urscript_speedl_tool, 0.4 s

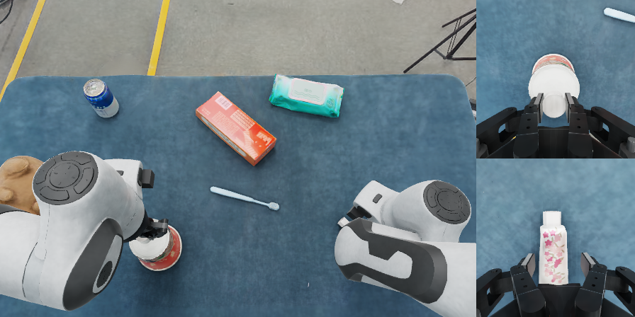R 314 811 146, 0 100 3, 69 -3 72, 58. L -187 683 124, 1 100 -1, 100 -1 -3, 27. Camera 859, 1 92 39, 100 -1 0

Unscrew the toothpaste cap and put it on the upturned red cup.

speedl(in_tool([0.212, -0.088, -0.052, 0.00, -0.01, -0.35]), a=5) # right
rq_move(171) # right
speedl(in_tool([0.001, -0.001, -0.001, 0.00, 0.00, 0.00]), a=5) # left
rq_move(255) # left
